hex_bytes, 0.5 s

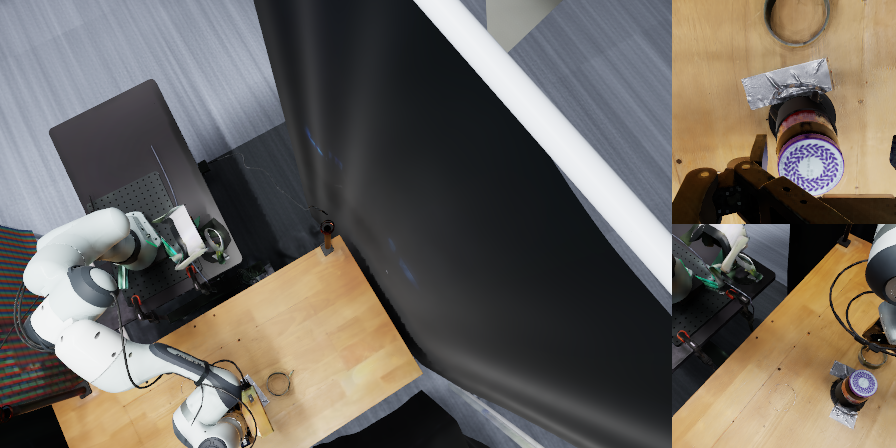R -286 1351 -302, -1 100 2, 45 2 -89, 88. Camera 1539, 0 98 22, 100 0 0

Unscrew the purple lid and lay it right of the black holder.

6797C3802800800800015
